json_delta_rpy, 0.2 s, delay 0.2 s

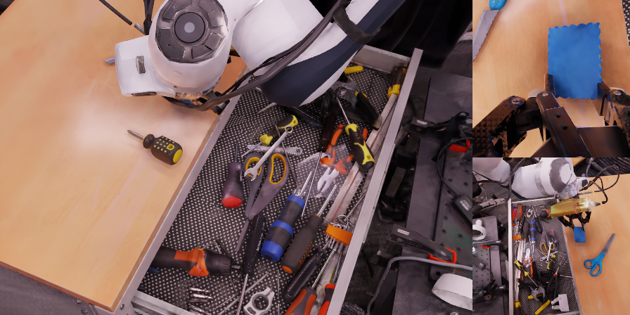R 587 67 39, 28 -44 -85, -90 18 -39, 32. Camera 313 591 713, 19 -53 -83, -94 -34 0

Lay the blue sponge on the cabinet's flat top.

{"arm": {"position": {"x": 0.4, "y": 0.0, "z": -0.3}, "rotation": {"roll": -0.2, "pitch": -0.3, "yaw": 0.2}, "grip": 0.60}}
